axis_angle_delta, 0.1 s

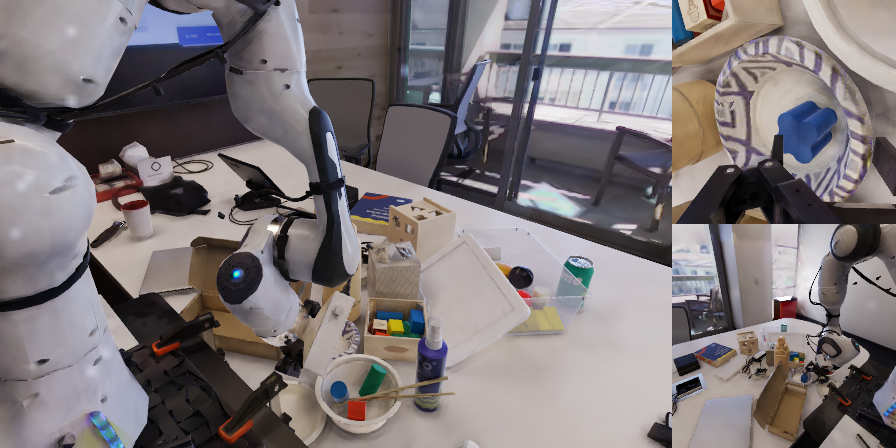R 380 7 46, 51 17 -85, -81 -26 -53, 66. Camera -17 -467 638, 63 63 -45, 70 -71 -2

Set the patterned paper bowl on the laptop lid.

position: -1.6 -0.3 0.0; rotation: -0.40 0.91 -0.08 1.1; gripper: 4.8
